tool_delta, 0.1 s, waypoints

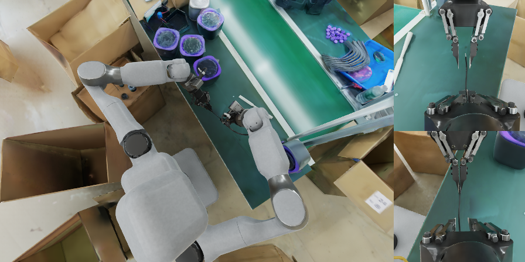R 132 1035 310, -35 89 28, 62 0 79, 23. L 79 1037 349, 53 74 -41, -61 0 -79, 2. Camera 1133, 0 97 22, 100 0 0

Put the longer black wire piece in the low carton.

R498501490501500500501 L496500486501500500498
